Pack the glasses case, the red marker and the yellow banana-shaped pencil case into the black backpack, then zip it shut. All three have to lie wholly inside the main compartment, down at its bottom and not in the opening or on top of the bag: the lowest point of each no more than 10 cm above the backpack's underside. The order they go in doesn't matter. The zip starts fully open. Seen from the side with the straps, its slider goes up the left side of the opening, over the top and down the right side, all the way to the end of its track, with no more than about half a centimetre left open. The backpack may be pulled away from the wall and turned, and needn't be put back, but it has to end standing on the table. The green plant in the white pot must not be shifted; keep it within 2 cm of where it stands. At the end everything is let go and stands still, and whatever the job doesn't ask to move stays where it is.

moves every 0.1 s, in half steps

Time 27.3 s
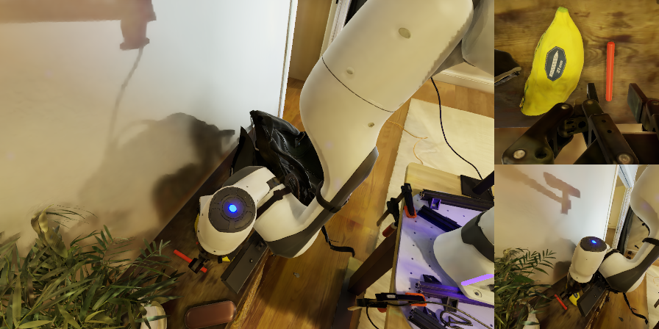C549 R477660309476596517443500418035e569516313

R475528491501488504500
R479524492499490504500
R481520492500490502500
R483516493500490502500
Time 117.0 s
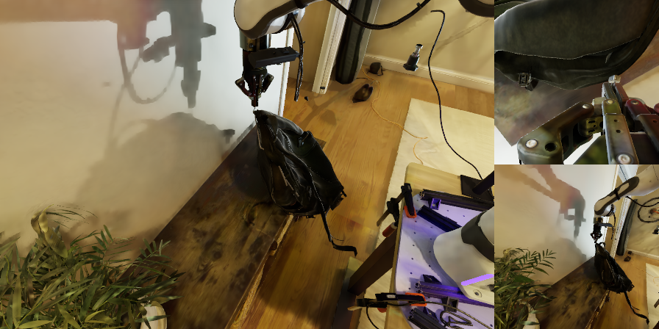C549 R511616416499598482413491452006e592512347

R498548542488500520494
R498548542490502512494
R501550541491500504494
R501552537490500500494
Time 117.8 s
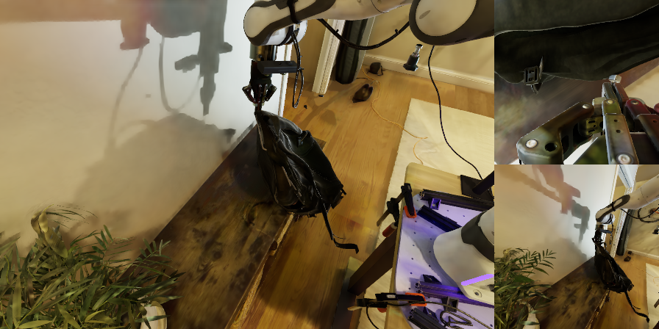C549 R515631427492595470413479456006e592528360

R511556516476502510494
R512556512472506509494
R507540507476504508494
R508538503476504510494
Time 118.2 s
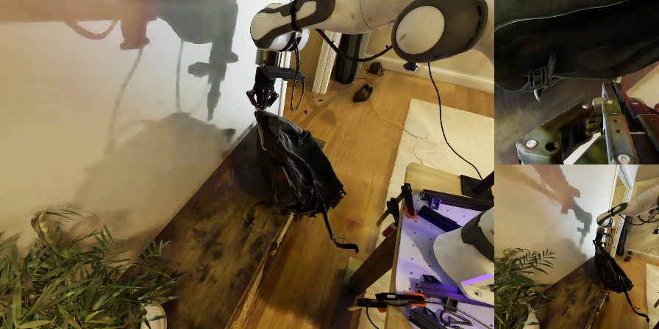C549 R516639430486590459412469463006e593538366

R506534501476502510494
R506530499476502510494
R505522497482500509494
R503522494489498504494
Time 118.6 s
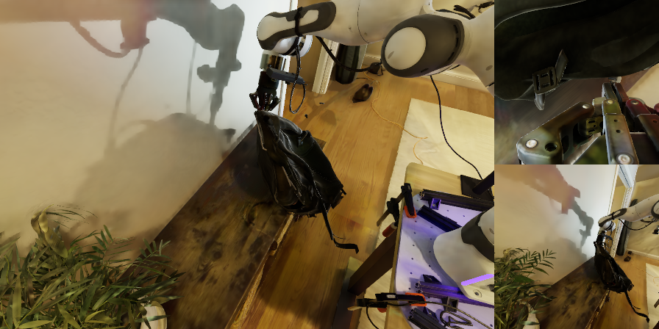C549 R518643431479585451413461469006e595548370

R503518492494496501494
R501516492
R503520492
R505526493500496500494
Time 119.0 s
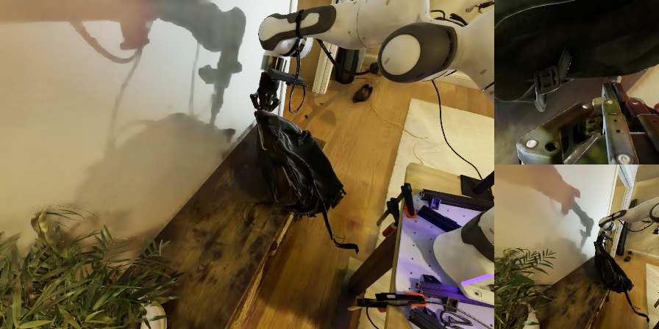C549 R518644431478583449414459470006e596551370

R505530493
R505530493
R505530493
R505530493
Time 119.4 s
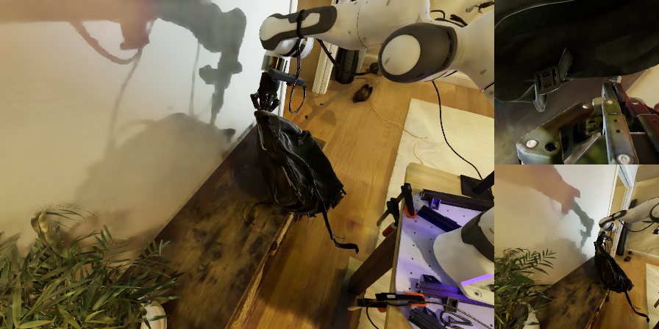C549 R518644431477583448414458470005e596552371

R505530493
R505530493
R505530493
R505530493
R505530493
R505512497500498498524
R502494500500500500524
R506482509506504503523
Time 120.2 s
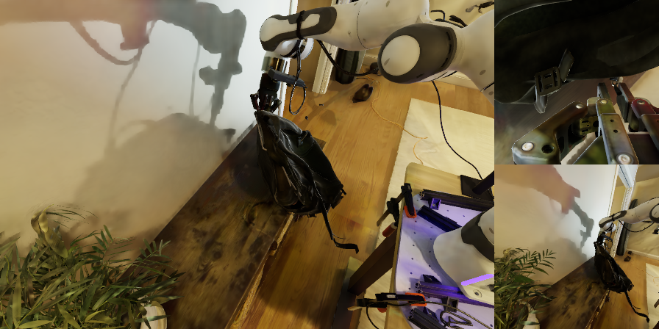C549 R518644431477582448414457471019e596551371

R509466520513506505514
R511448527519504508506
R519436520521500508500
R521418510519490510500
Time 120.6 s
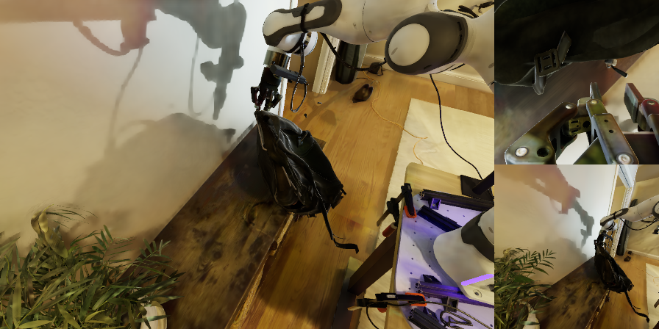C549 R517640436471584454416455470030e598547371

R522408502516480511500
R519430495513482508500
R520456493509488504500
R519480487506492499500
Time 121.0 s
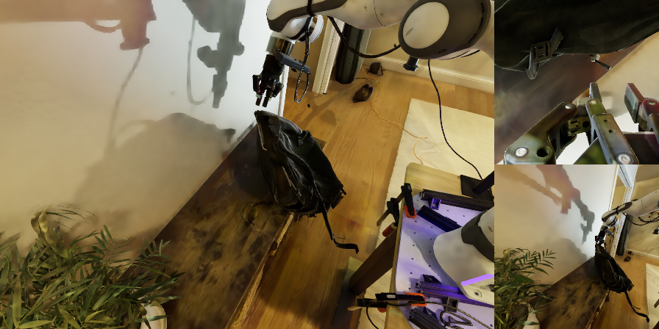C549 R518630437469584456421452462030e600539370

R519494487505494497500
R516496489505496497500
R516492493
R515492495
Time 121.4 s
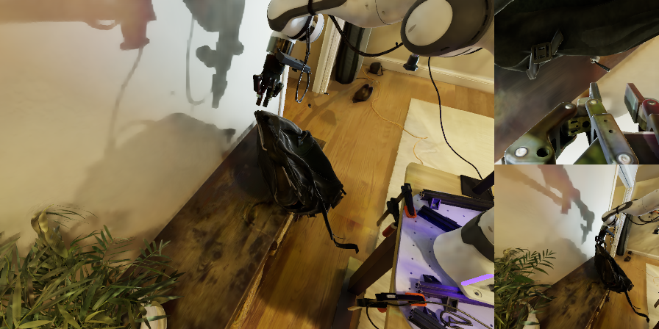C549 R518629437469585456422452461030e601538370

R514496490
R514506488
R512516490
R509518494
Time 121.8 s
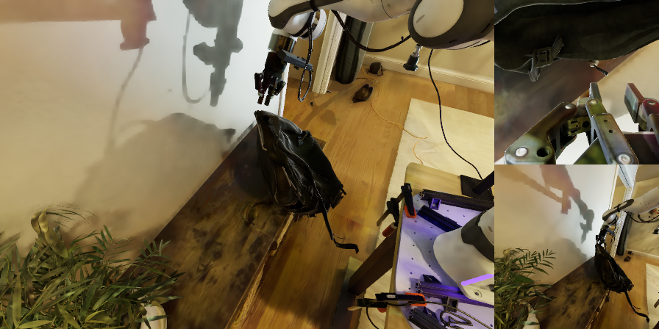C549 R520628436471585457421453460030e601534369

R504514499
R500506502
R495500503
R493498505
R493498505
R493498505
R495498505
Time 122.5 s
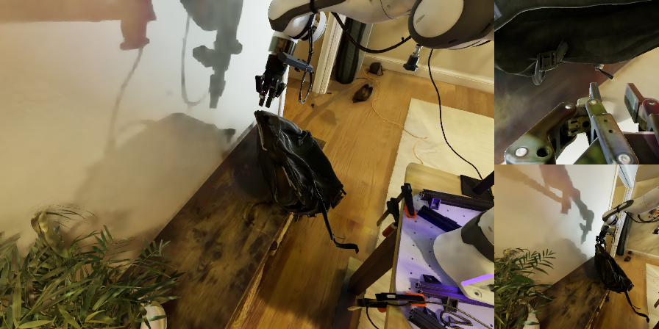C549 R520629435471586457421453460030e601534368

R495500503
R497502504
R500504502
R500504502
R500504500
R498504500
hold
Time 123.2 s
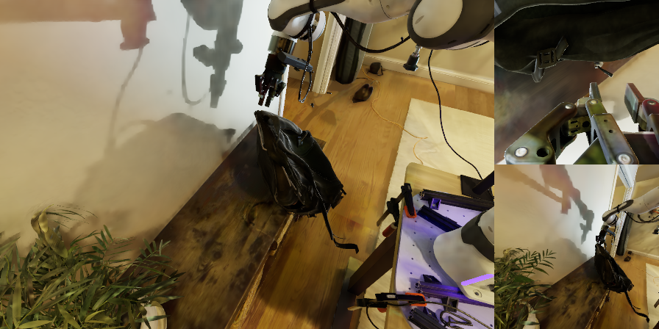C549 R520629436471586457421454459030e601534368

hold
hold
hold
hold
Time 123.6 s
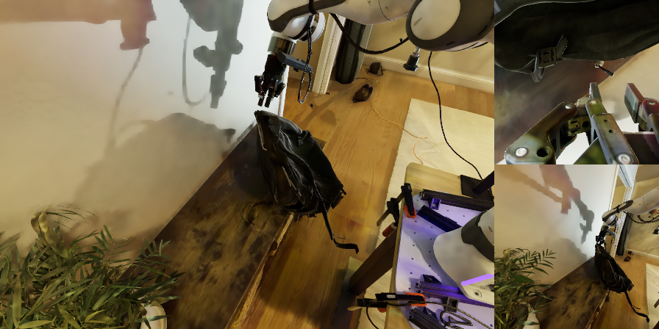C549 R520630436471586457421454459030e601535369

hold
hold
hold
hold
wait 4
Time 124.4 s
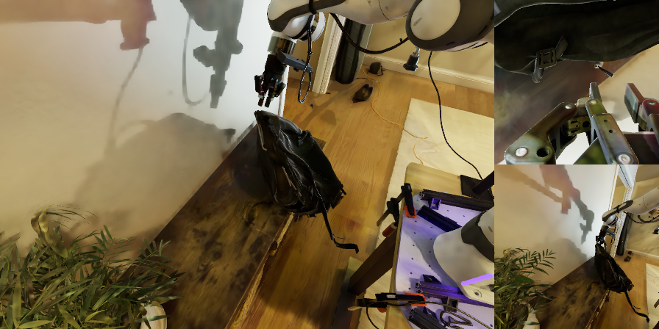C549 R520630436472586457421454460030e601535369

hold
hold
hold
hold
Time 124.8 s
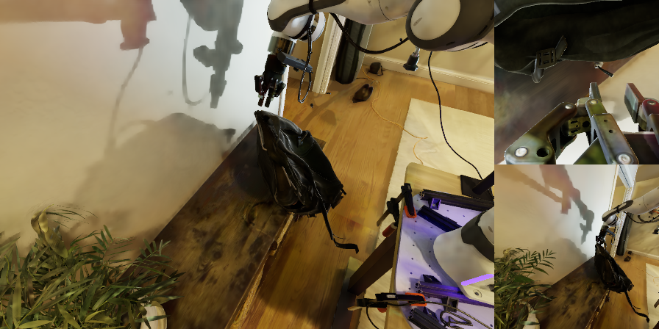C549 R520630436472586457421454460030e601535369

done
